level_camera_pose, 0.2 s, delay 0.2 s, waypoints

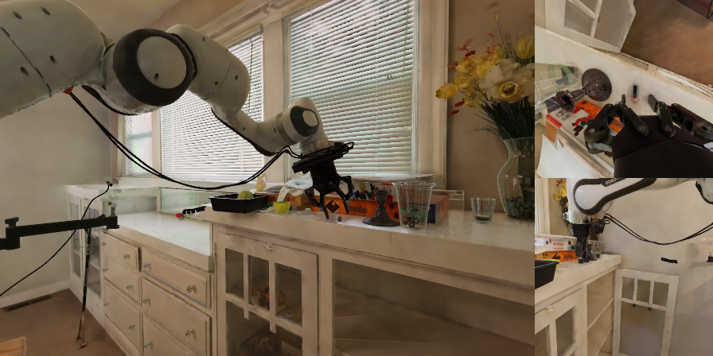R 201 133 754, 30 95 -9, -89 31 34, 56. Camera 152, 0 4 100, 100 1 0
R550533438530595491411531534056

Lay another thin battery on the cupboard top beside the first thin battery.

R551533438530595491411531534062
